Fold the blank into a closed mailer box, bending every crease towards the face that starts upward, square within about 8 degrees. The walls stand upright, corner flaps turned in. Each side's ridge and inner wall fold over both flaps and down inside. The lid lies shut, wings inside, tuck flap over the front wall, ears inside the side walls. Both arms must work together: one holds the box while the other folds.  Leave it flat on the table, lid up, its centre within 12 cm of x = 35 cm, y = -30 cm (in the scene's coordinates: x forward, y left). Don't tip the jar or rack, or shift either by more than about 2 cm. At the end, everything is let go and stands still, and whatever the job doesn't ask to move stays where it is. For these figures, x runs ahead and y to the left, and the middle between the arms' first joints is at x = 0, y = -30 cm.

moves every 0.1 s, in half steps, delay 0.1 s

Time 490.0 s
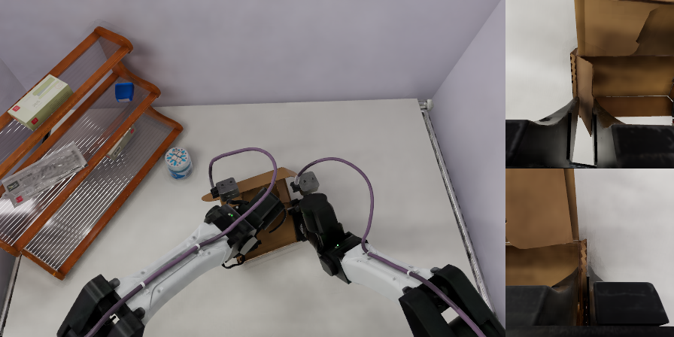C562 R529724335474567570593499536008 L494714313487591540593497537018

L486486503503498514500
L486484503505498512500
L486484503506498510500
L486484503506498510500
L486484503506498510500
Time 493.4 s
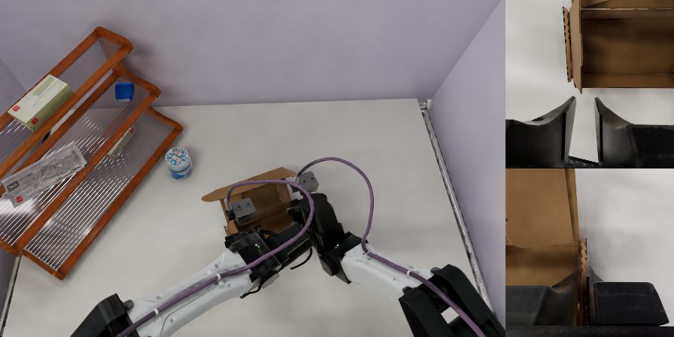C562 R529724335474567570593499537008 L500711301481586547593501537027

L489520483512496507500
L492514492510498504500
L498510496512498503500
L496512496510498502500
L494518494510498504500
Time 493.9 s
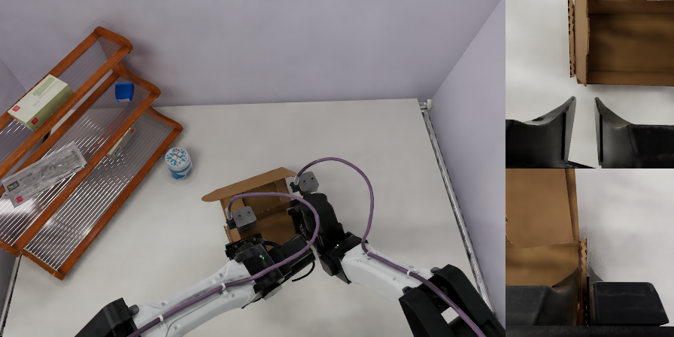C562 R529724335474567570593499537008 L500714299478584550592502538027

L496522490510500504500
L496524492510500504500
L494522494508498504500
L492516498506498504500
L490514500
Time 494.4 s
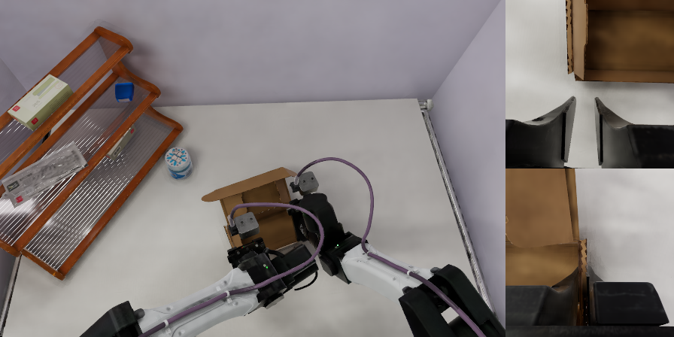C562 R529724335474567570593499537008 L501715298477581554592500539027

L488514497
L488514497
L488516495
L490514496
L494510496
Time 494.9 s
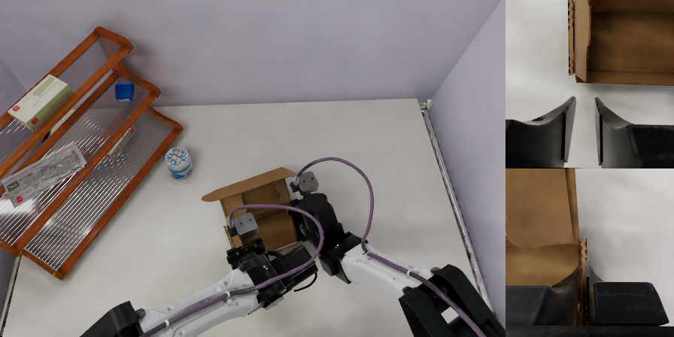C562 R529724335474567570593499537008 L500716298476580555592501539027

L498504500
hold
hold
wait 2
L502504508498512500495
L503504516500522502495
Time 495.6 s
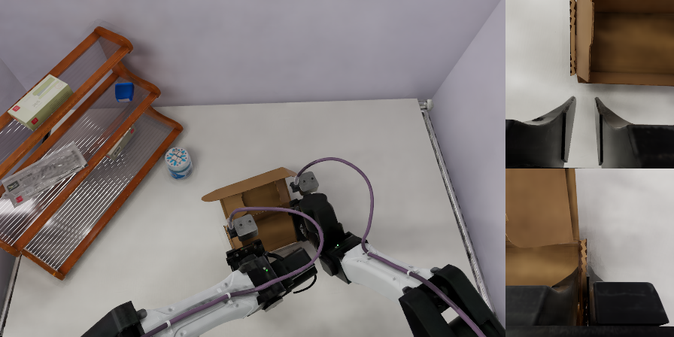C562 R529724335474567570593499537008 L500717298476580555592501539027

L507504524500532502488
L513496529500536500491
L515488529500530496494
L515484523500522494500
L515480515498514492500
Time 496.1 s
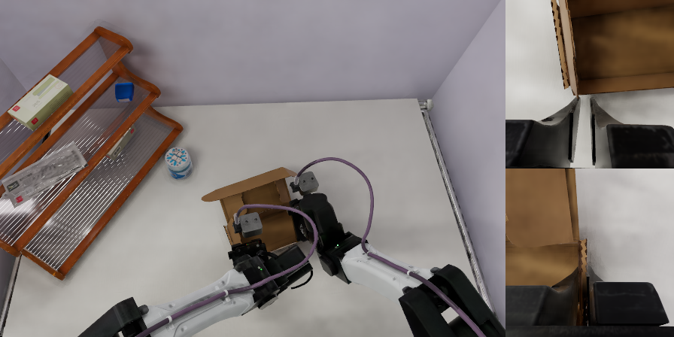C562 R529724335474567570593499537008 L499721301480579558596505526015

L514480511498510492500
L512480511498508492500
L511480513498506490500
L511482513498506490500
L509482514498504490500
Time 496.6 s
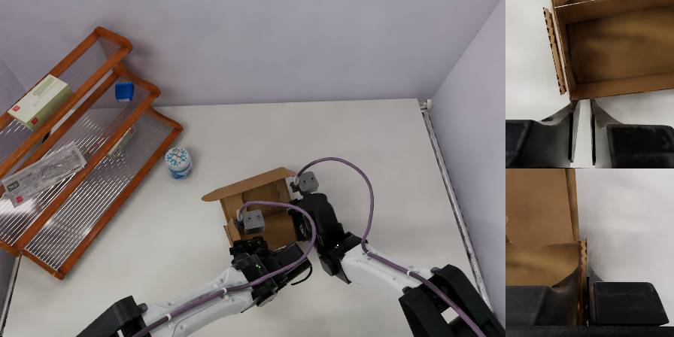C562 R529724335474567570593499537008 L500720303482578559597506522015

L509482514498504490500
L509482516498504490500
L509480516498504490500
L509480516498504490500
L511480515500504490500
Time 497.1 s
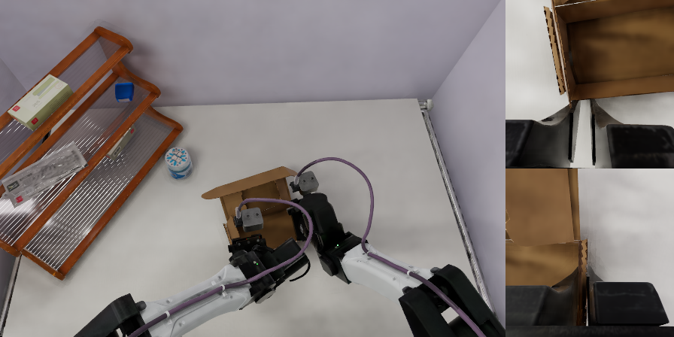C562 R529724335473566570593499537008 L499721304482579559597506522015

L513480513500504490500
L514480511500504490500
L514480511500504490500
L514480511500502490500
L514480511500502490500
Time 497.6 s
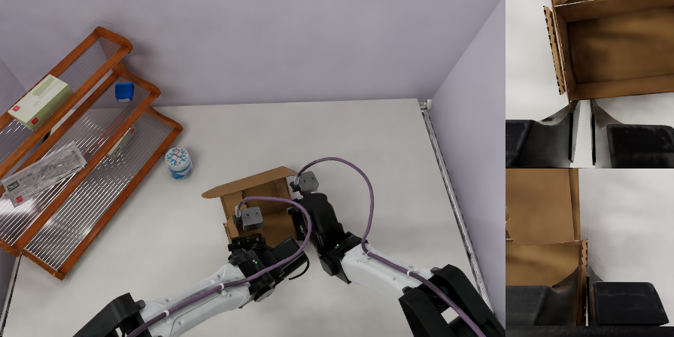C562 R529724335474566570593498536008 L499721304483580558598506521015

L514480511502502492500
L512480509504502492500
L512480509504500494500
L510482508504500494500
L506490504
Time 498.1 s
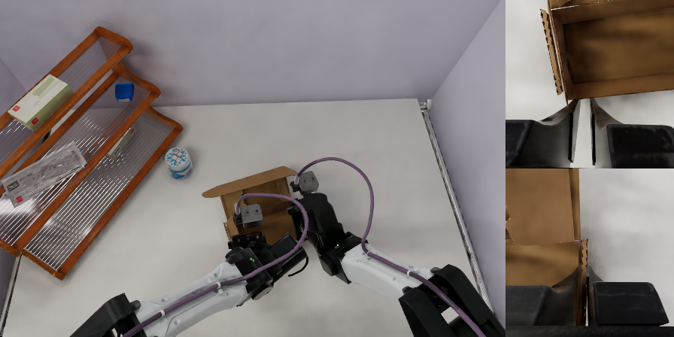C562 R529724335474566570593498536008 L500719305486580558598502520015

hold
hold
hold
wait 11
R500500498500500500492
R500500498500500500492
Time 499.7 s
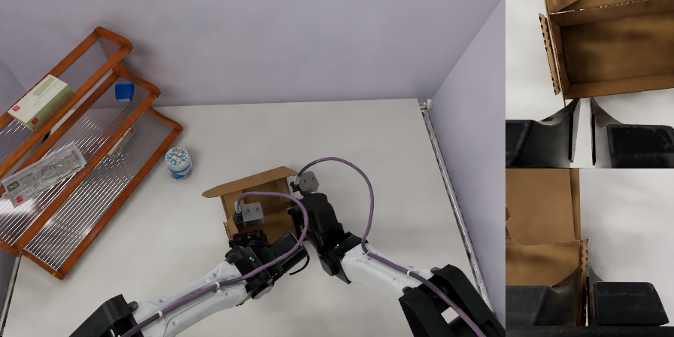C562 R529724335474566570593498536007 L501718306487580559598501520015

R500500498500500500493
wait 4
L498502500
L496502502
L496504504
L496504506
L496504506
L496504506
L496504506
L496504506
L496504506
L496504506
L496502504
L498502504
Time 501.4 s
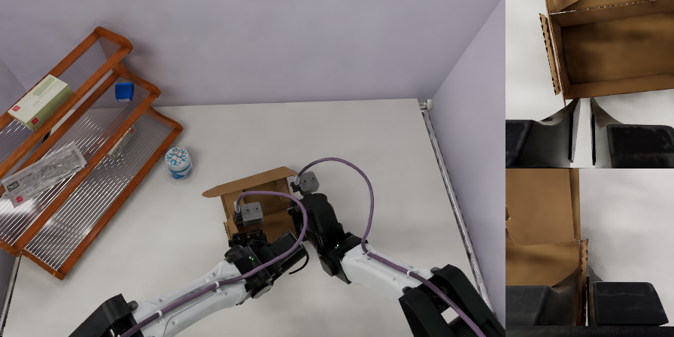C562 R529724335474566570593499536007 L501718306487580558598501520015

L498502504
L498502504
L498502504
hold
hold
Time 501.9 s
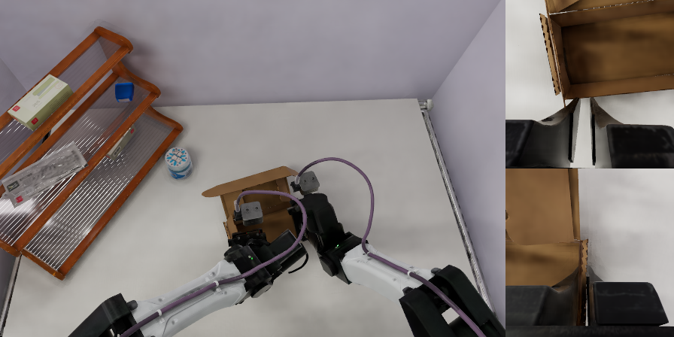C562 R529724335474566571594499535007 L500718306487580558598501520015

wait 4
R500502498500498500514
hold
hold
R498494508502502502490 L504504490
R500494510502504502489 L509506484
R500494510502506502492 L509506486
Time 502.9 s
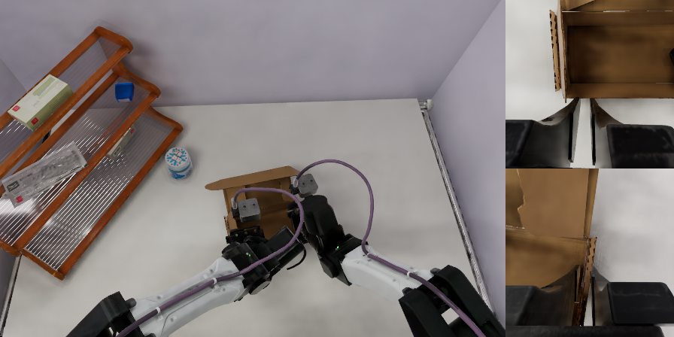C562 R529725334473567569592498538017 L499718308486579560598501522015

R498494508 L507506488
R498494508 L502504492
R498494508 L502502492
R498494508 L502502494
R498494508 L500502494
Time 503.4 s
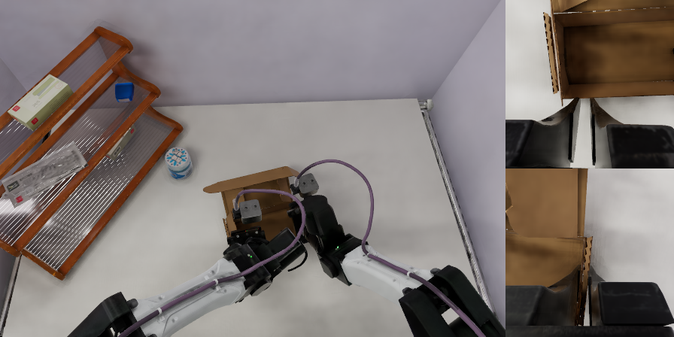C562 R530725334473567569593498537011 L500718308486579560598501521015

R498494508 L500498494
R498494506 L500492494
R498496506 L500488494
R500498504 L502482494
L504482498
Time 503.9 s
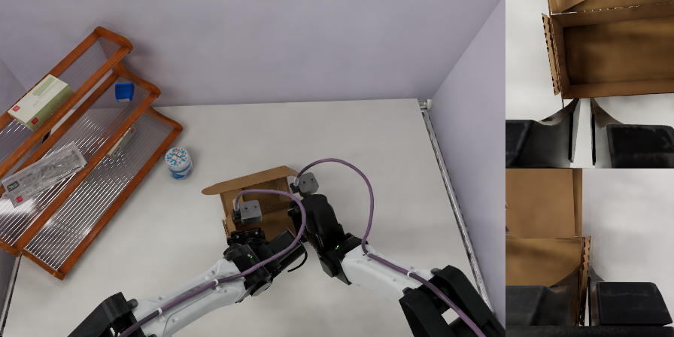C562 R529724334473567570593499537010 L499718307485579559598502521015

L506482500
L506484504
L506488506
L506490506
L506492506
L508494504
L508496504
L508496508
L506496510
L506498510
L503498512
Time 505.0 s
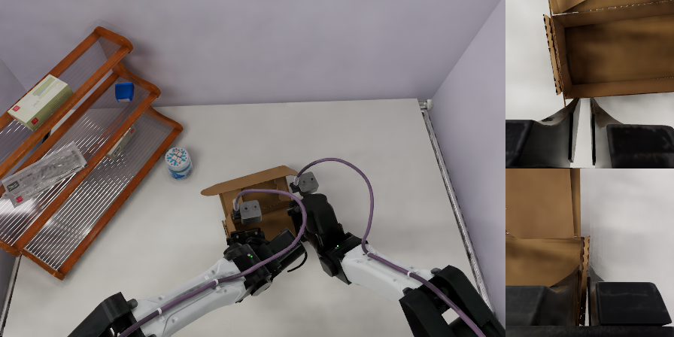C562 R529724335473567570593499537009 L499718307485580558598503521015

L501498514
L501498516
L499498518
L499498518
L499498516
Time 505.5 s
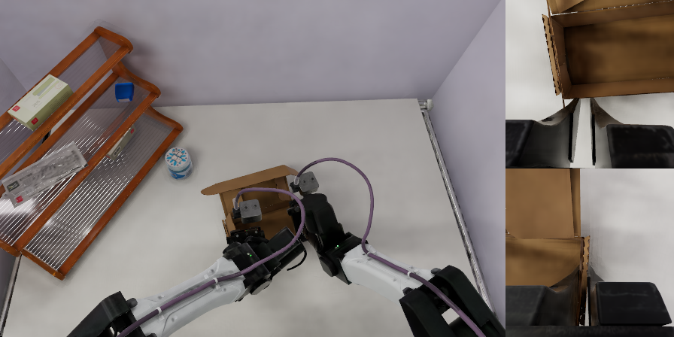C562 R529724335474566570593499536009 L499718307486580558598503520015

L501496516
L501496516
L501496514
L501496514
L501496514
R498504498 L501494512
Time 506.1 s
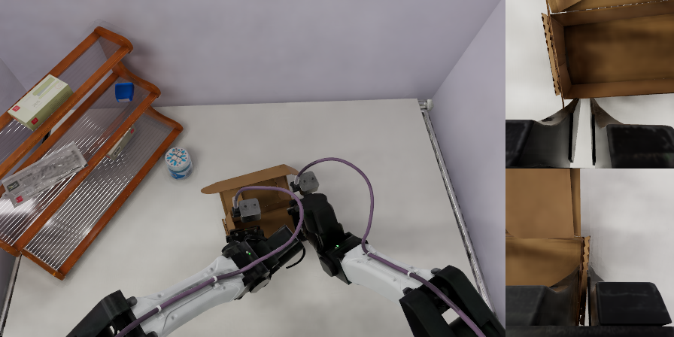C562 R529724335474566571593499536009 L499719308486580558598503520015

R500504496 L504494510
R500506496 L504494506
R500506494 L504494506
R500506494 L504494504
R500504494 L504494504
R498504494 L504494504
R498504494 L502496504
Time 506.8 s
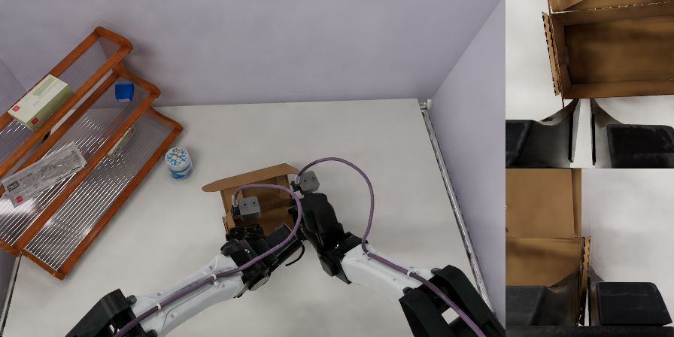C562 R529723336474565571594499535009 L499718309486580558598502520015

R500504494 L502496502
R498504494
R500504494
R500504496
R500504496
R500504496
R500504496
R500504496
R500504496
R498504496
R498504496
R500502496
R498504496
R498502498 L494496496504500500500
L486494489506500498500
R500502498500510500500 L481492483508500496500
R500502498500522500500 L475488479510500494500
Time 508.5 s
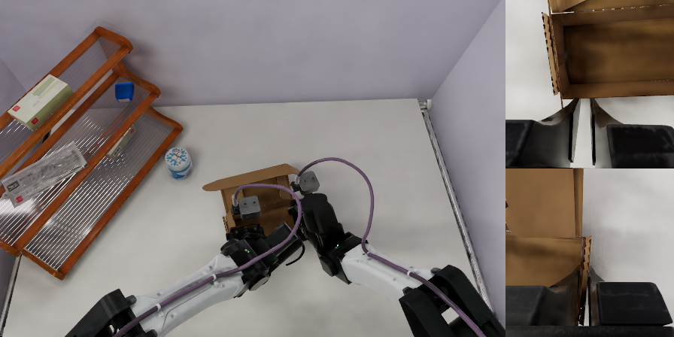C562 R530724335474566571594499535010 L499718309487580559598501520015

R502500500500522500500 L459470474514496499507
R506498504502520500500 L451454476518490501507
R511494513504518498500 L443442475522488503514
R513492515504516498500 L435442473522484505509
R513492515504514498500 L437466485518488509511
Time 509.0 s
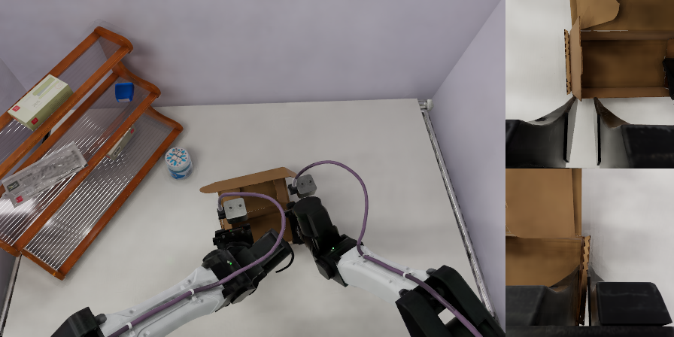C562 R528725333476567570594500533009 L493710309487572568597495525027

R513492515504514498500 L438486503514492511506
R513492517506514498500 L437504519511496515509
R511492515506512498500 L441510527509500514506
R507492512506508498500 L453506520507502512500
R504492510504504500500 L469502519504504508500
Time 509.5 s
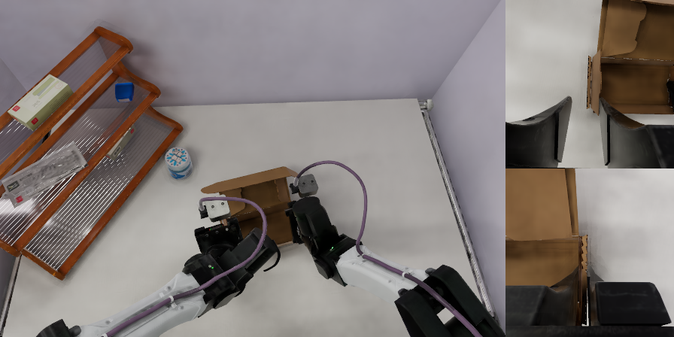C562 R529725334480567571596499528009 L484706313480564575595495530039

R500492508 L479502515500506506500
R498492506 L481508515498506506500
R498492506 L484510505496506506500
R498494506 L490514502494506504500
R496494506 L494516500492508504500
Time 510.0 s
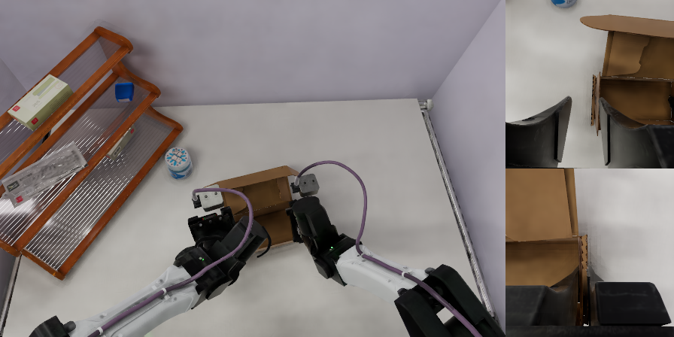C562 R530725334482567572596498527009 L481704319479560577595494530040

R498494504 L492518502492506504500
R498496504 L494520502490508504500
L498522502490508504500
L500522502490508504500
R496498500 L504524496488508501500
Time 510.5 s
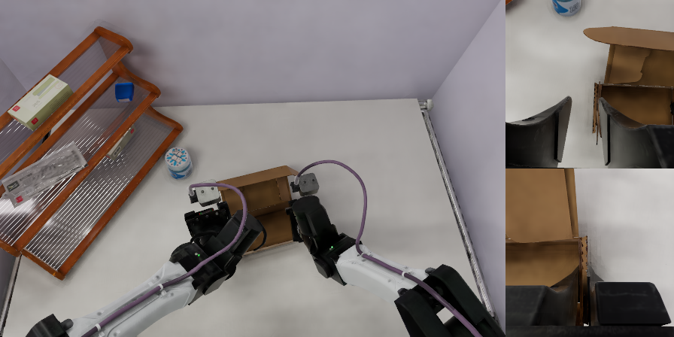C562 R529724335481567572596498527009 L479704322478558578595495531040

R496496500 L508524492488510501500
R496498500 L510522490488510499500
L511522488488510499500
L511522488490508500500
L508520490490508502500
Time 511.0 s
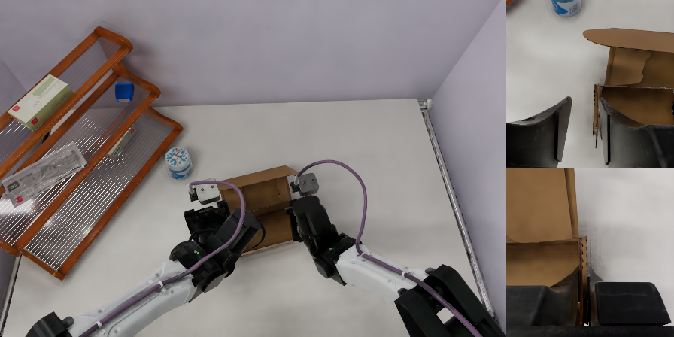C562 R529724335481567572596498527009 L479704322478559578595496530040

L504516492492506502500
L502510492494504502500
L498504494
L496502496
L496500496
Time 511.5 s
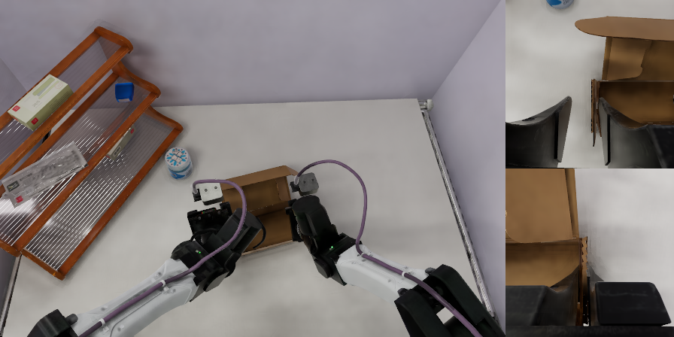C562 R529724335480566572596499527009 L480706322481562576596496527040

L496500498
hold
hold
hold
hold
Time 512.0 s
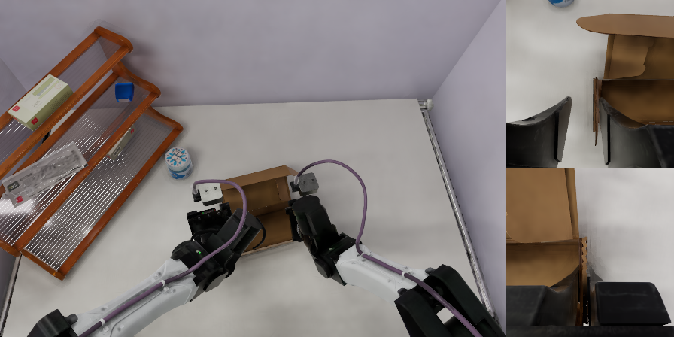C562 R529724335480566572596499527009 L480707321480563575596498527040

L498484500500498502500
L498472500496498502500
L498460500494496504505
L498456498492496504505
L473476487492496504500
L451498478492496504500
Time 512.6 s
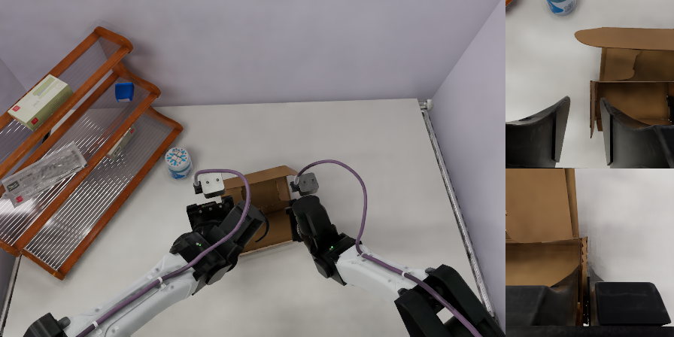C562 R529724335480566572596499527009 L481700322480563575596499527044

L453532478494496504500
L467546480
L496536490
L516522499
L528510505504502496500
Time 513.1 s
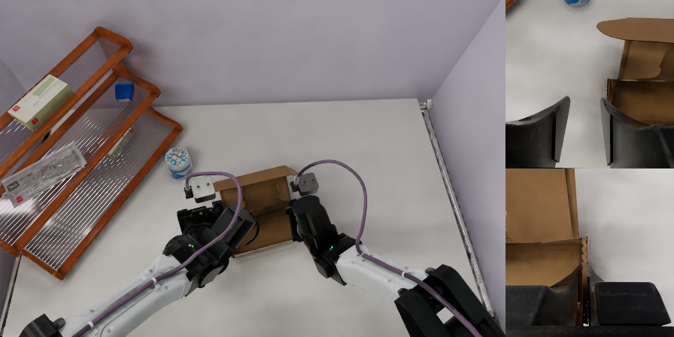C562 R529724335480566572596499527009 L475704320476566571595503530044

L530512507
L532510509
L532502511504500494500
L530498511504498494500
L528498509504498494500
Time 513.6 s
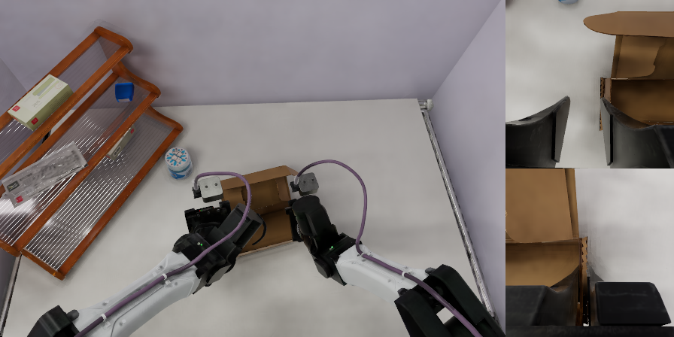C562 R529724335480566572596499527009 L478706321477566571596504528044

L530504509504498494500
L526508505
L526512505
L526512507504496496500
L526512509504496496500
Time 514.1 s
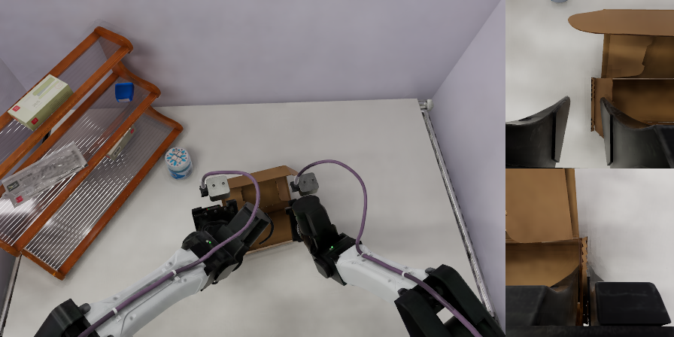C562 R529724335480566572596499527009 L482708322478566571596503527044

L522512509506496496500
L520512509506496496500
L520512509506496496500
L518506509508496496500
L516506511508496496500
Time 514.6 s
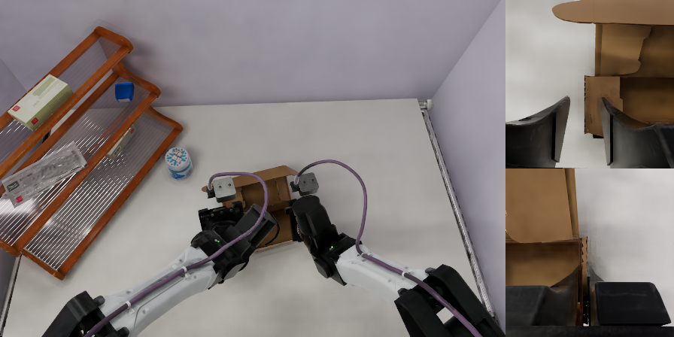C562 R529724335480566572596499527009 L484711322477567570596504527044

L514506511508494496500
L512504511508494496500
L512508509508494496500
L512510509508496496500
L510506508508496496500
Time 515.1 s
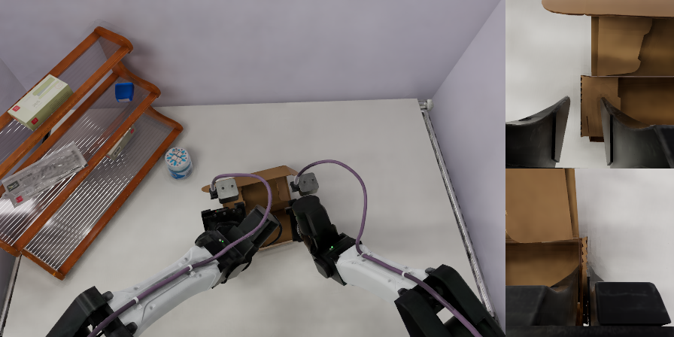C562 R529724335480566572596499527009 L486713322477567570596504527044

L508504508508496496500
L504502504508496498500
L504502504506496498500
L502504502506496498500
L500504502506496498500
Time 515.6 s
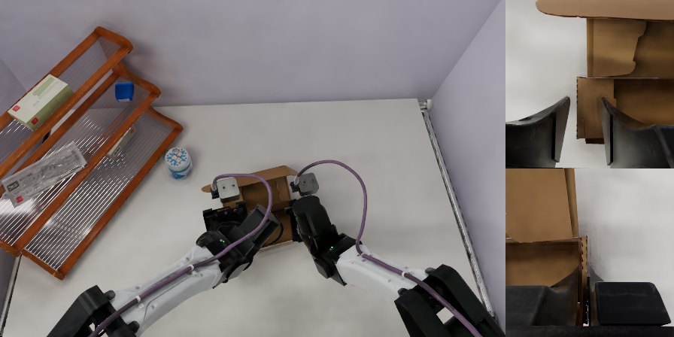C562 R529724335480566572596499527009 L487714323478567571596502527044

L500504500504496500500
L498506498
L494508496
L494508496
L494506496
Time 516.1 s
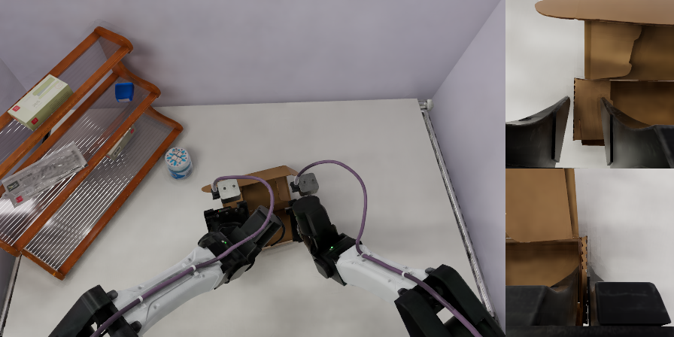C562 R529724335480566572596499527009 L487713324478565573596501529044

L496504496
L498502498
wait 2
L498504498505500486500
L496508498509502472500
L496508496512502459500
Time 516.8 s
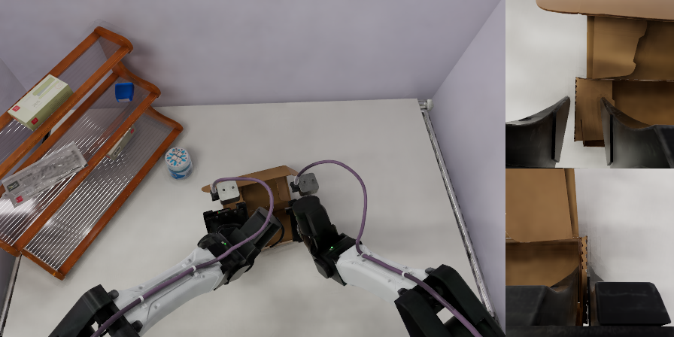C562 R529724335480566572596499527009 L486716323477565572596501529044

L510484506519504443500
L529456523520502447500
L539450528520502459500
L541454528513504473496
L539464520509504478500
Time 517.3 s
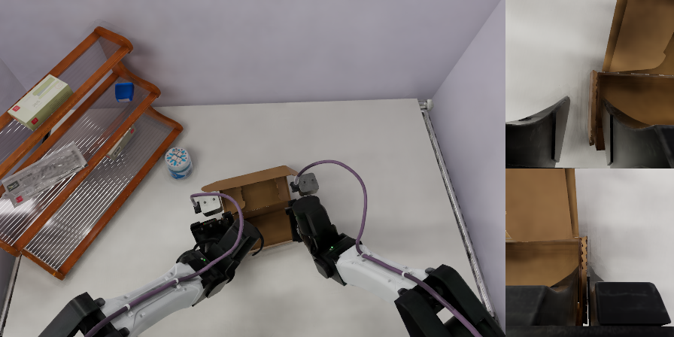C562 R529724335480566572596499527009 L484720321487565575594484530044

L537468516507504482493
L537468516507504484495
L533476518502504498500
L531484517497504512500
L527492515493504528493
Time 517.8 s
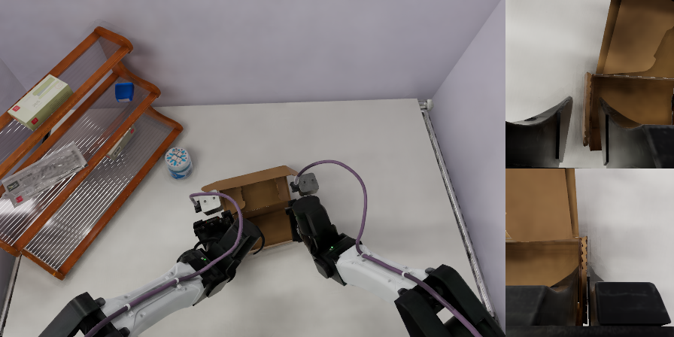C562 R529724335480566572596499527009 L486719322488564576594482530037

L514504509488502541493
L498508502488502536491
L492506500493502524495
L490502498495502512493
L494496502500502506500
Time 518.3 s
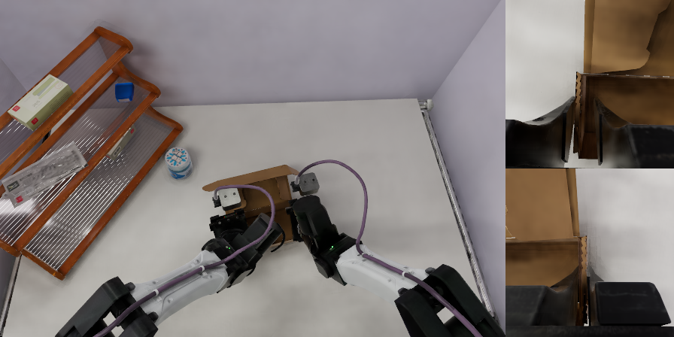C562 R529724335481566572596499527009 L488722323478566572595499530026

L494502502500502504491
L492506502500504504493
L492508502500504504495
L492510500500504504494
L496508502500504502495
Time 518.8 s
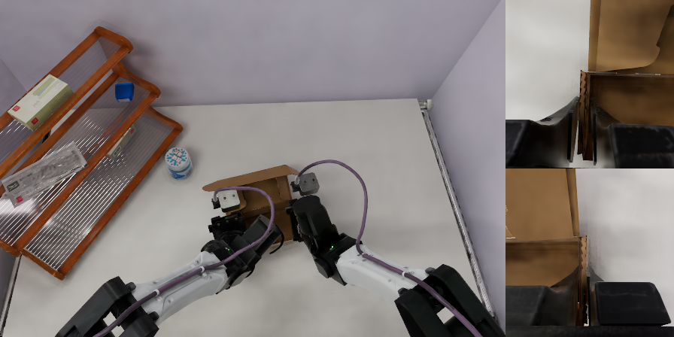C562 R529724335481566572596499527009 L487723322477566572595500530016

L496506504502502502491
L496506504502502502495
L498504504
L498504504
L498504504
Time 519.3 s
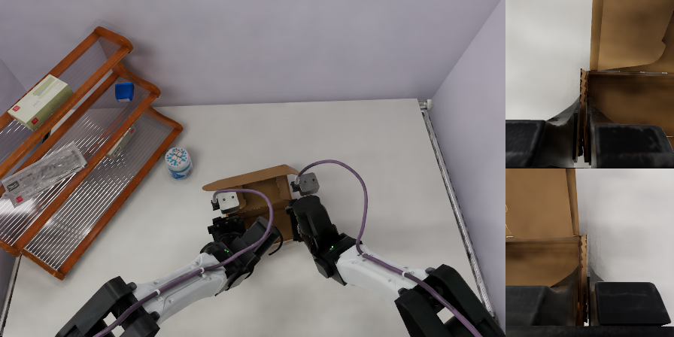C562 R529724335481566572596499527009 L487724322477565572595500530008

L498504502
L498504502
L498504502
L498504502
L498504502
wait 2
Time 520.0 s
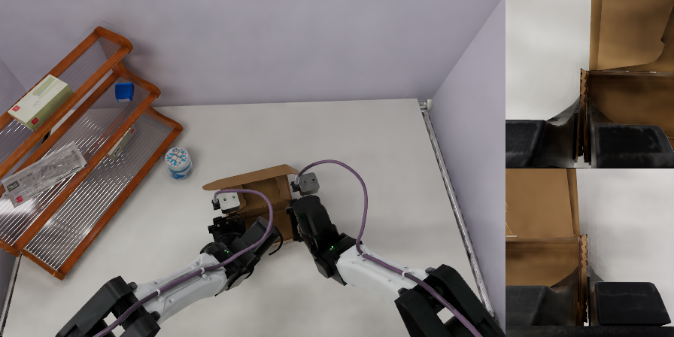C562 R529724335481566572596499527009 L487724323477564573596501529008

hold
hold
hold
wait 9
R500500500500500500517
R500500500500500500517
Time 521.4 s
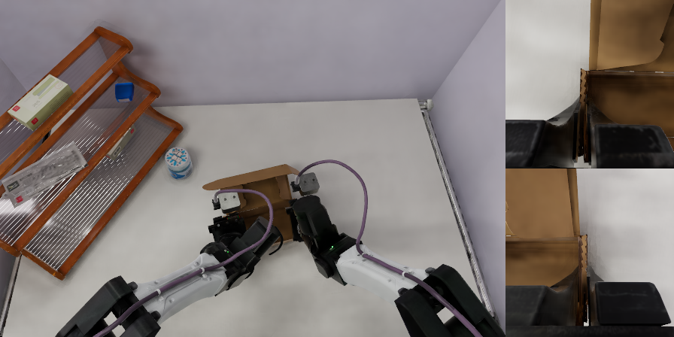C562 R529724335481566572596499527011 L487724323477564573596501529008

R500500500500500500512
hold
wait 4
R500476500
R500454500
R500432502
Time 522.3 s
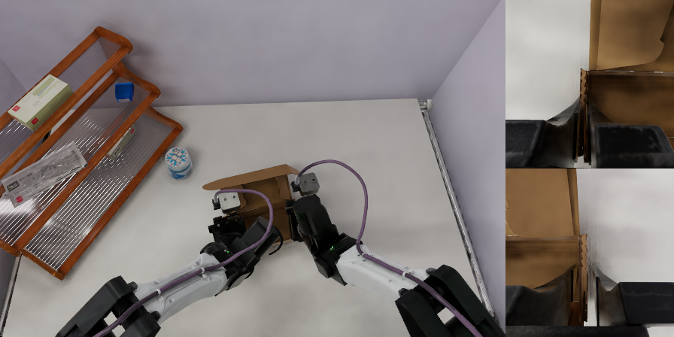C562 R529724335481566572596499527025 L487724323477564573596501529008

R496418506
R491412512
R493414512
R479410519484500495515
R465404530468500491515
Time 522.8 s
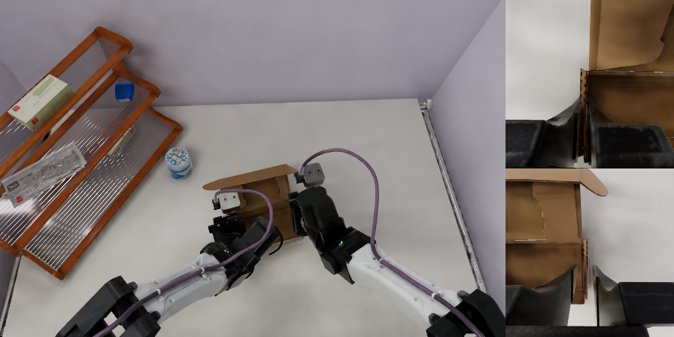C562 R529710335480566573596499527027 L487724323477564573596501529008

R462426534464500490516
R475480519464500488507
R498544490461502484500
R509562480465502486500
R500536496474502491506
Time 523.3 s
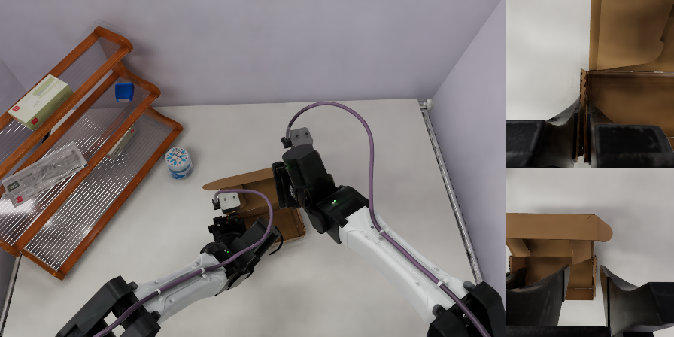C562 R523696341482574564596499529045 L487724323477564573596501529008

R492512510484504497506
R485500521488504499500
R485504523488504499500
R489510518488504497500
R491514512490504498500
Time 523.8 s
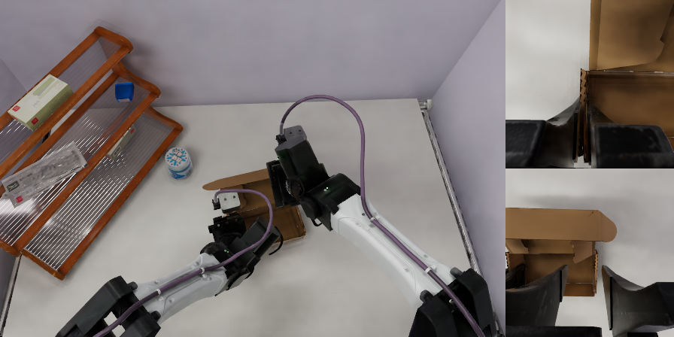C562 R522697342483580558596499529051 L487724323477564573596501529008

R496514506492504498500
R496512506494504500500
R496510510494504500500
R494508510
R494508510
